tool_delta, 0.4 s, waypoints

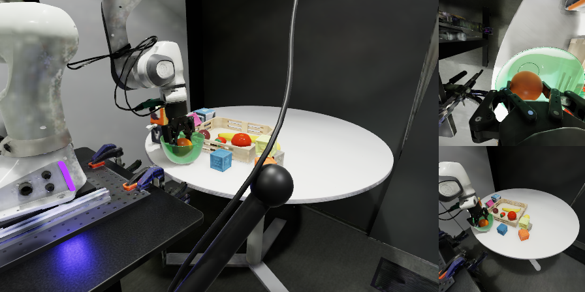R -125 385 889, 12 99 -9, 52 2 85, 67. Camera 437, 0 39 92, 100 0 0

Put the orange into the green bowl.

R493516508499500501460
